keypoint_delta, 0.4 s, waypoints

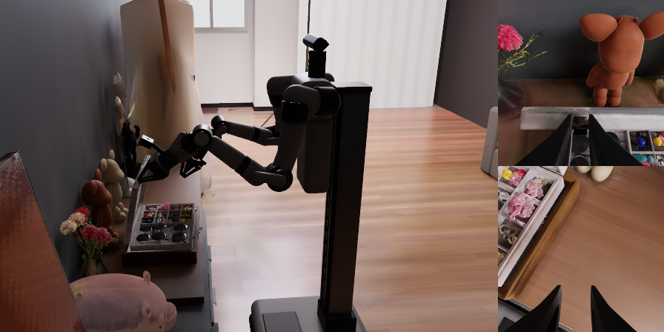R -264 706 1839, -56 76 -33, -50 0 86, 25. L -346 574 1456, -82 57 -6, -7 0 100, 14. Base. Camera 853, 0 34 94, 100 0 0

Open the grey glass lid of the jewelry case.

R500500500502500496498500504 L438486497516520491515520505 B500500500
